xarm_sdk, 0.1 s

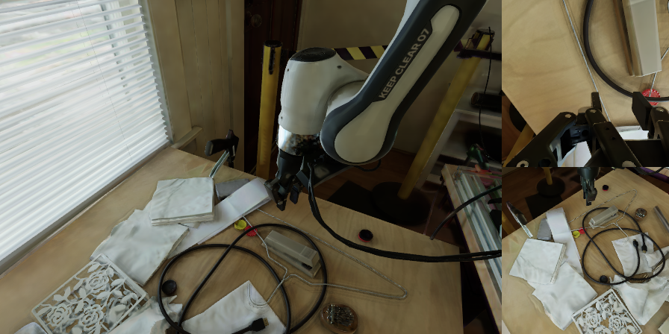R 504 -1 101, 3 0 -100, 63 78 2, 38. Camera 472 479 600, 19 -74 -64, -97 -26 1
arm.set_servo_cartesian([504.3, -0.8, 101.3, 179.1, 1.3, 140.9])
arm.set_gripper_position(362)

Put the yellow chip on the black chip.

arm.set_servo_cartesian([540.7, 8.0, 95.5, 180.0, 0.0, 144.5])
arm.set_gripper_position(370)
